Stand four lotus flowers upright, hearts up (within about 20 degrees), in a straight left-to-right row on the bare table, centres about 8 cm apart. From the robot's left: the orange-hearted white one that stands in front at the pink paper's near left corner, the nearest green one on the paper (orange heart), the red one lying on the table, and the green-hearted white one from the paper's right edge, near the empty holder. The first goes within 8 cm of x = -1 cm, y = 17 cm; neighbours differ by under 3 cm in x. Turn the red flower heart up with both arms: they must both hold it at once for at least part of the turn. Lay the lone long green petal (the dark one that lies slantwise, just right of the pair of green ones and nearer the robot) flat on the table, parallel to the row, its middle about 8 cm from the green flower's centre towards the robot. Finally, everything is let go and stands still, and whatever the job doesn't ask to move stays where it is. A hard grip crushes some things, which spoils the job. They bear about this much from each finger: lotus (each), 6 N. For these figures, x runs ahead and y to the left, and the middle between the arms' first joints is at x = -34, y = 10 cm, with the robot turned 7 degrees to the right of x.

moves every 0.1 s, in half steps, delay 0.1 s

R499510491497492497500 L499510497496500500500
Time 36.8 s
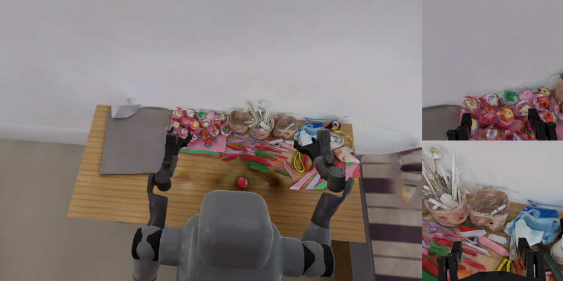C569 R602775360485557581598499519072e590767236 L465776372521525594598499479072e441769230

R500522485491484494500 L498520495490500503500
R501536475488476491500 L498524493488500504487
R501540470487470489500 L498522493490500505487
R502546467484470487460 L501528492488502504492
R502544468483470489460 L499534491483502504500
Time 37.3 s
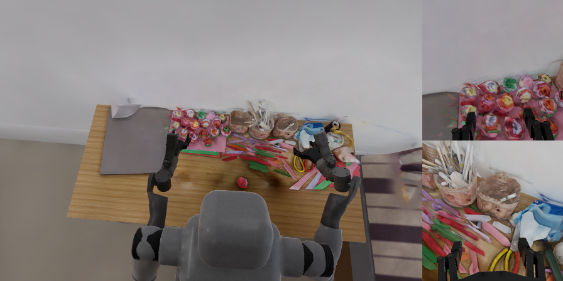C569 R602782355474564572592495538066e600762234 L464783371520535592598499479061e440769231

R502544468485470490463 L499536491483502504500
R504544467485470488482 L499536491483500504500
R502546467485470488493 L499538491481500503500
R502544468485470490500e561450503 L499536491483502504500
R502542468485470490500e564444508 L497538490483502504500
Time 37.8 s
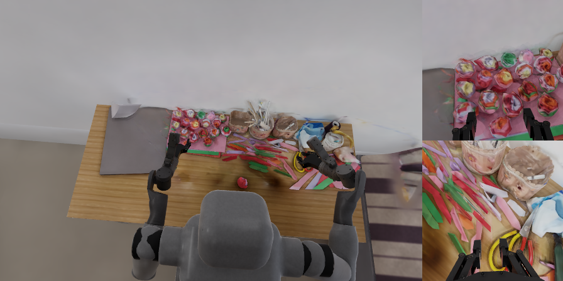C569 R601792348463576554577493563023e613754234 L464793368519550584598499478061e439769233

R509544467484470485500 L498540488483500506500
R502544467485470488500 L499538491483500506500
R503540471487472489500 L501534492483502504500
R502524484490484492500e537456516 L499520497490502503500
R501518486491486494500e537452516 L499514497493500502500
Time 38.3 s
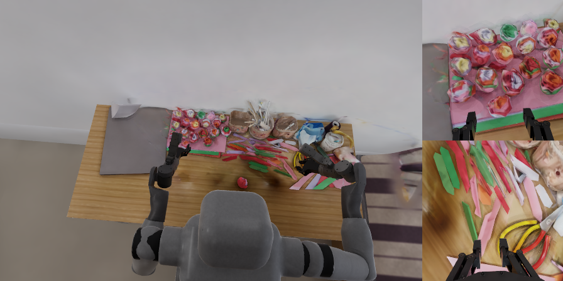C569 R601802340459585534558495581023e624744237 L464802365517563576597500478061e439770237

R508524480490482492500 L500518496493500502500
R503524482491482494500 L501516496493500502500
R502516490495488496500 L501512496493500502500
R501512492495490496500e518470514 L500510500
R501512492495490496500e522466515 L500510500496500500500e489498506
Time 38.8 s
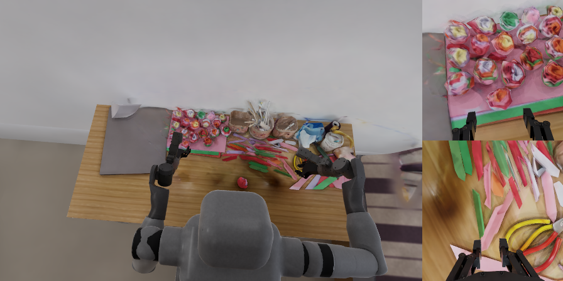C569 R601807336459588523547499588023e628738241 L463806364517568572597500478061e439770239

R506512491496492494500 L501512498e488498508
R501510492497492497500 L498508499497502503500
R501510492497492497500 L500510496495502502500
R503510493497494497500e511480511 L501508498
R501506496e512480509 L502506501
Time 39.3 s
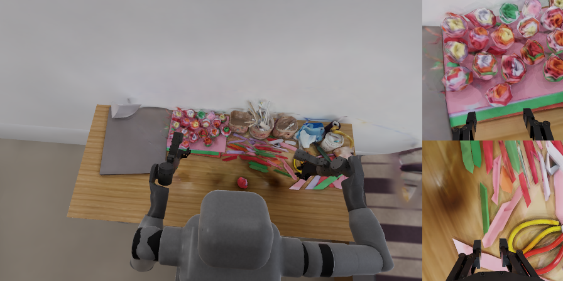C569 R602810334460590518541500591023e631734244 L463809363516571569597500477061e437770240

R505502498
hold
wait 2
R483518506 L503512510498498499495
R465538512 L504526517498498499495
R454550514499498502500 L506530522
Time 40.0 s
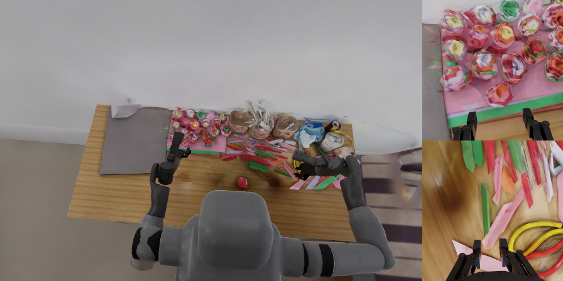C569 R599814335461591517540500592023e631734246 L464812365516571568597500478057e438771242

R453550516 L507530520
R455546517e482524525 L508526518
R465548512e484520524 L507530520500498500500
R478554506 L507536526
R488542502 L508534524
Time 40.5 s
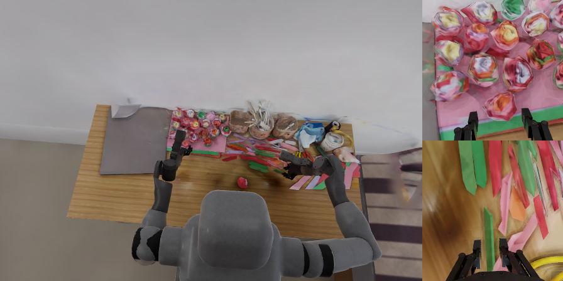C569 R590827338461590517539500592023e626741251 L465820371515571569598500479056e440772246

R496524500 L506528522
R501510503500500500495 L506516513500500500495
R499504502500498500495 L503506503500500500495
R500500500500500500495 L502500501500500500495
R500500500500500500495 L502500501500500500495
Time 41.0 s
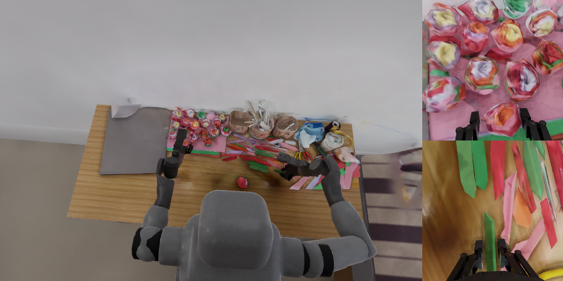C569 R589830338460590516539500592019e624743252 L466823373515571569598500479052e441772250

R500500500500500500495 L502500501500500500495
R500500500500500500495 L503500499500500500495
R500500500500500500495 L501500498500500500495
L500500500500498500495
L500500500500498500495
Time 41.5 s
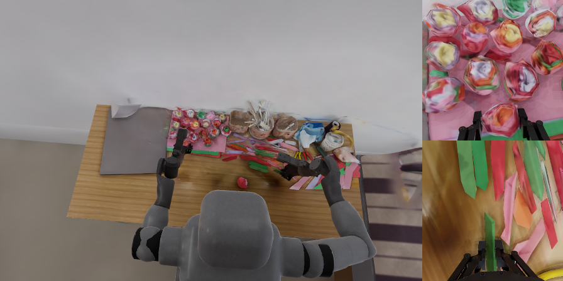C569 R589830338460590516539500592011e624743252 L466823373515571569598500479045e441772250

L500500500500500500495
L498500499500500500495
L498500499500500500495
L498500499500500500495
hold
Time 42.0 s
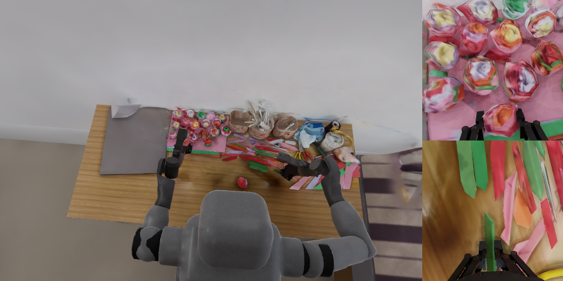C569 R589830338460590516539500592010e624743252 L466823373515571569598500479039e441772250

hold
hold
R488498504 L500478496500500500509
R477494510 L498458493
R472476511 L497436492
R477460510 L496428488
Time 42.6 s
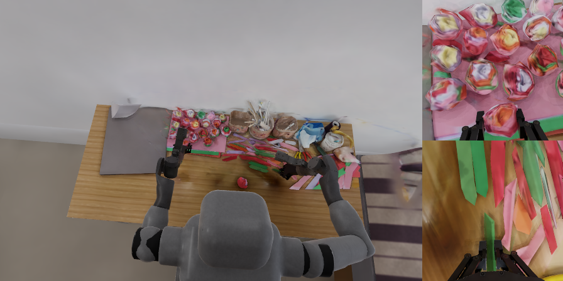C569 R586829339460590516539501592010e624743253 L466818372515571568598500479038e441772249

R488458508 L498454495
R496466505 L498484499
R499476502
R497480501e513482505 Le488498504
R497484503e513482505 Le486496503
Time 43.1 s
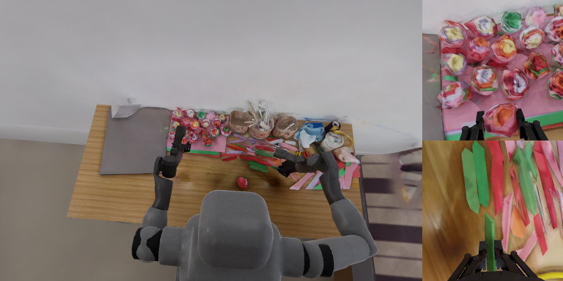C569 R584821340460590516539501592010e625741253 L465810371515571569598500479038e440772248

R501486503
R499486502
R500486500
R499486502
R499492502
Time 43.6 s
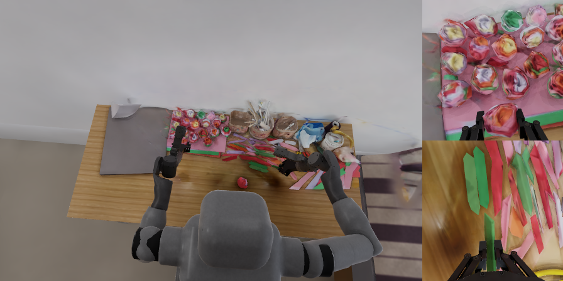C569 R583817341460590516538501592010e627739253 L466810371515571569598500479038e439771248

hold
hold
hold
R474490490 L510500487500508500500
R448480480 L521500474500518500500
R452484479 L517504474500514500500
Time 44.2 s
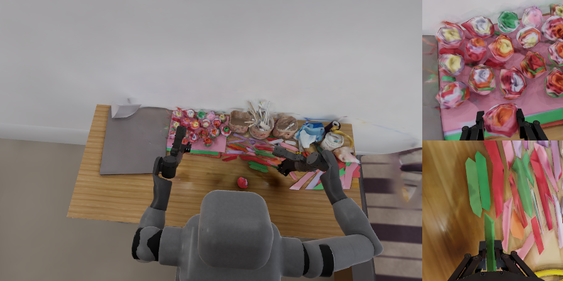C569 R580816340461591516539500592010e627739253 L467810370518571568597500475038e437771248

R452488479500496500500 L515504472499514502500
R443488475500496500500 L522504466498518499500
R430488470500494500500 L523504464498520499500
R453494477 L515504474499514502500
R450496478499492502500 L515504474499514502500e464484492
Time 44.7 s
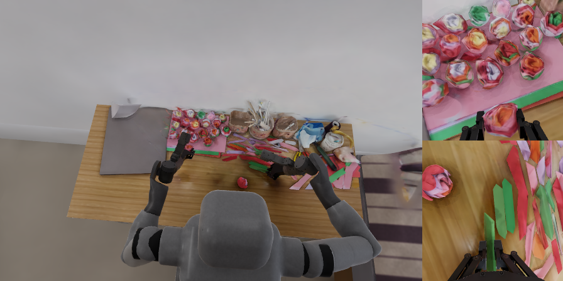C569 R566812334460591515537500593010e626740252 L472810363528571565592500461038e429768244

R442498473500488500500 L522502466500520500500e456480491
R428496470500486500500 L522504461500522500500
R452496479500492500500 L515504472497514501500
R452498479499490502500 L515504472497514501500
R443502475500486500500 L522502466500520500500
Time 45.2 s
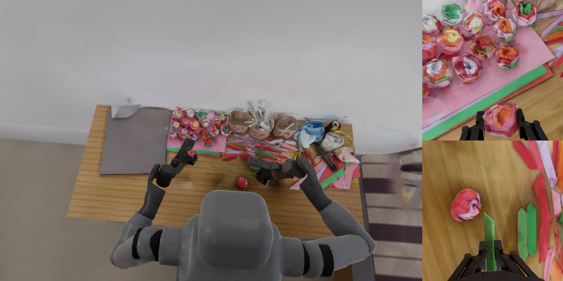C569 R553811328459591512529500596010e624743254 L477810356537571560585500448038e420764243

R428502470500482500500 L524504462500522500500
R450502478499488502500 L515504474497514501500
R450502478499490502500 L515504474499514502500
R441502475500486500500 L522502466500518500500
R429500468500482500500 L524504460498522499500
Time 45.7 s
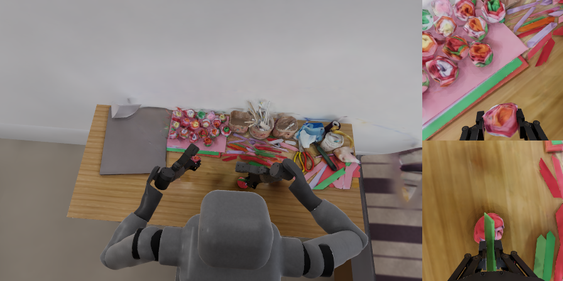C569 R540812322458591507518501598010e620746258 L482810348546571554576500435038e414760243

R453500482502490501500 L515504472498514499500
R452502479499490502500 L513506473499514502500
R441506475500486500500e479508531 L522510466499518502500
R429506468500482500500e473510537 L524512462500520500500
R456504481500488500500 L517508474500514500500
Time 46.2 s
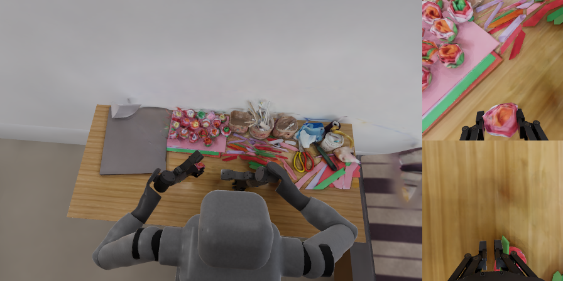C569 R525812316458591502506500600010e615750263 L487811341554571546565500424038e409756243

R461520485500492500500 L513520473497512501500
R456538485500492500500 L519530469498514499500
R450542478497490501500 L517534468500514500500
R465532484498492499500 L511528477499510502500
R480530490 L507530483497506501500
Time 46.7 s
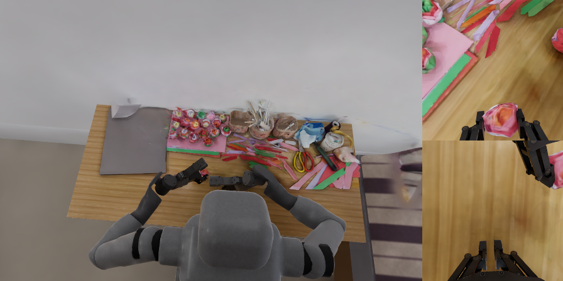C569 R514819312457590498497501600010e608754267 L492816334559571539555500416038e407754243

R488532497 L504530491
R493532495 L503528493
R493526495 L505524493
R495522496 L502520494
R495518496 L501516496
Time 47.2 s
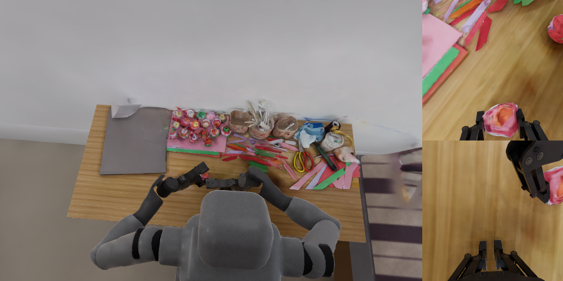C569 R511826311458591498496501600010e604756267 L493822332560571537553500415038e408755243

R495516496 L501514496
R494514498 L501514496
R496514499 L501514496
R497512497 L501512496
R499510497500498500514 L501508498500500500523
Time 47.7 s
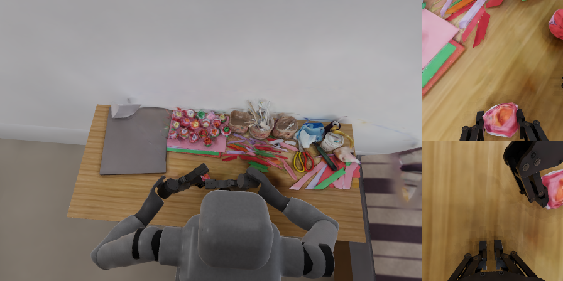C569 R510829311458591498496501600010e603757267 L493825331560571537553500415038e409756243

R499506497500498500514 L501506498500500500523
R499504497500500500510 L501504498498500499515
hold
hold
hold
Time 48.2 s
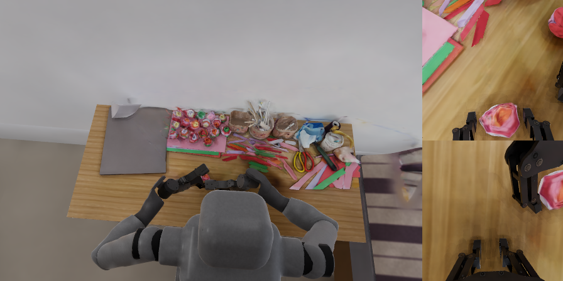C569 R510830311458591498496501600024e603757266 L494826331560571537553500415060e409756243

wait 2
R508482501 L493468497
R517462500 L488436493
R524448505501502503500 L490430509502488501500
R526444506499504502500 L494444526502474501500
R531442508497506503540 L504466538503466499500
R534438511498508506540 L508484544501464498500
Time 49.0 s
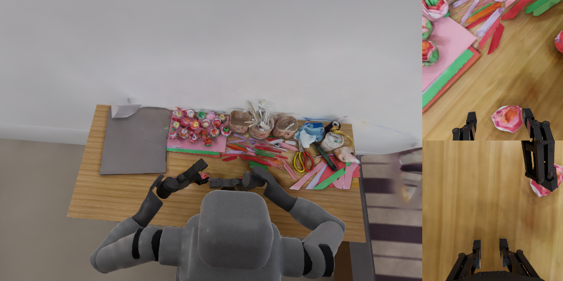C569 R515819310456590497497502600030e609754265 L491814334554571545564500423060e410756240

R538452513495514507527 L510494545499464497500
R537466510492516510508 L511492549501462498500
R537476510489518511500 L511494549500462500500
R538476513489520513500 L511494549501462498500
R536476512490520513500 L513494550501462498500
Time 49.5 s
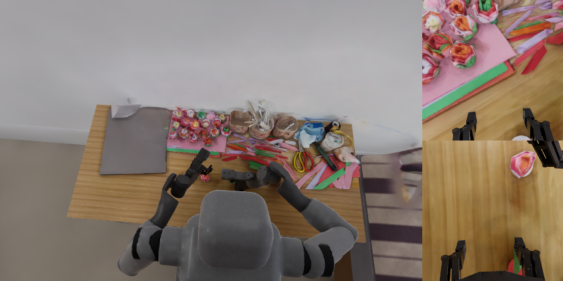C569 R524809313448586497510510599063e616750260 L492812347535572560586500449060e430767238

R538476513491520512500 L511496547501462498500
R537476510489518511500 L511494547501462498500
R537476510490518509500 L510496545499464497500
R523486507493512506500 L508496529499478497500e541506522
R519490505496510505500 L506498524500482500500e523504524
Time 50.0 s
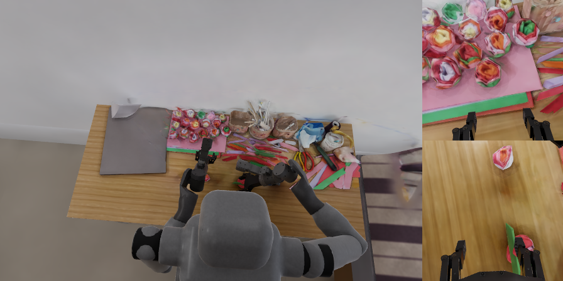C569 R532803316440580499524520595063e620747253 L494811358514571569598499480060e456773240

R517488505495510507500e514484491 L499498530501480503500
R519488505496508505500e516484493 L511496526501480498500
R517494505497506501500 L505496521500484500500
R513492505497506503500 L502498516500488500500e499502523
R512494503497506503500 L500498515500488500500e487504527
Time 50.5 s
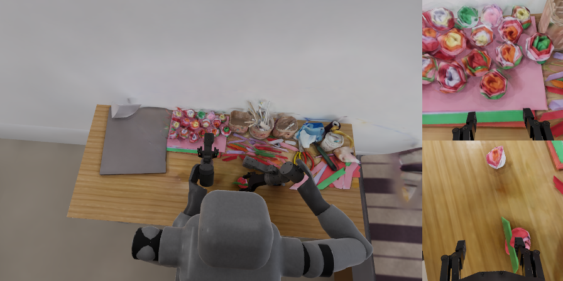C569 R536800317436577500530525592063e623745250 L495811363503572570600499496060e464773245

R512494503497506503500 L498498516501492503500
R510494502497506503500 L502498516502492501500
R511494504497506503500 L501498513502490501500
R511494504 L502498512500490500500e493502523
R507498503 L500498506e484502519
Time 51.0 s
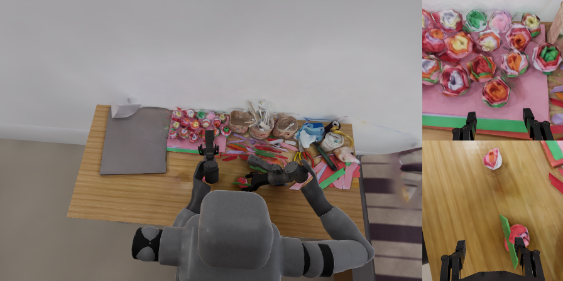C569 R538799317434575501534528590063e623744248 L496811367496572569600499507060e465773249

L495496507
hold
hold
R513502499504496495460
R526504499509492488460
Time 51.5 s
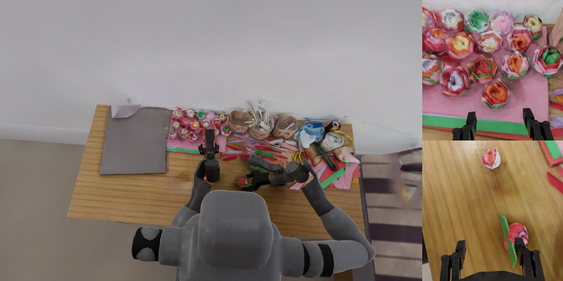C569 R539799318434575501534528590057e624744248 L495811367496572570600500507060e464773251

R536504501514486482472
R539504500515482478491
R525502501510488487500
R519502501509490488500
R525504501510490487500
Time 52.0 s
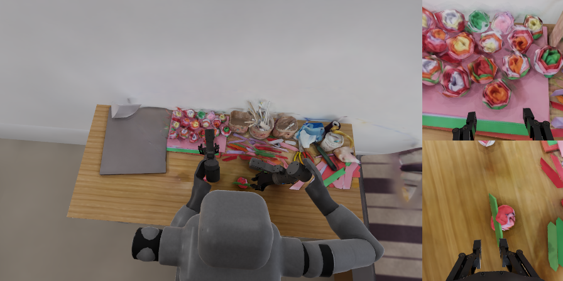C569 R547800318446584503527514595023e628738250 L495811367495571570600500507060e463773251

R522502500509490488500
R517502500508492490500
R513502499506492491500
R513502501505494493500
R511500500507494494500e511480504
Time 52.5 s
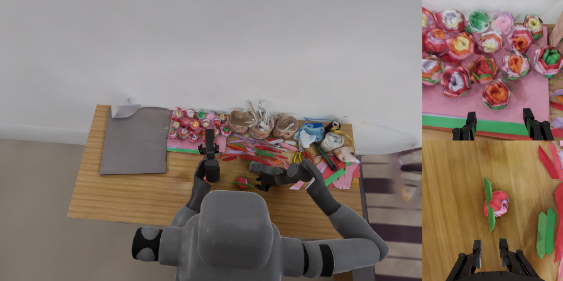C569 R552801318454588505521506598023e630735250 L495811367495571570600500507060e463773251

R513500501507494494500e511480504
R513502501505494493500
R508502501504496495500
hold
hold
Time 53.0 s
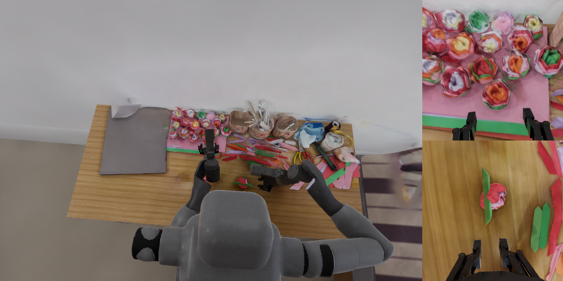C569 R555802318458590507517501599023e631733251 L495811367495571570600500507060e463773251

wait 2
R487522501
R473546504
R464560503497498501500
R464562503
R473546502
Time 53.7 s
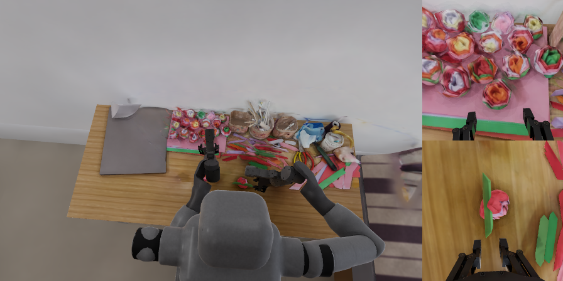C569 R550811319458590507516500599023e628738253 L495811367495571570600500507060e463773251

R480538501
R484538502
R487524499500498500495
R494508498500498500495
R500502500500500500495
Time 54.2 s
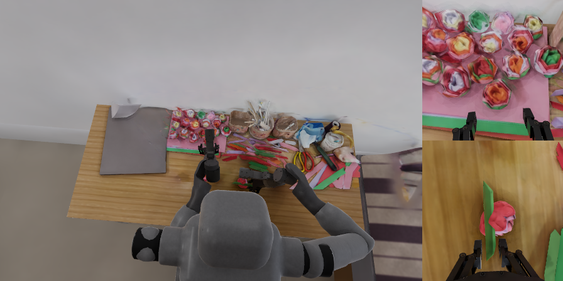C569 R546819319458590506515500599020e624743254 L495811367495571570600500507060e463773251

R500500500500500500495
R500500500500500500495
R500500500500500500495
R500500500500500500495
hold
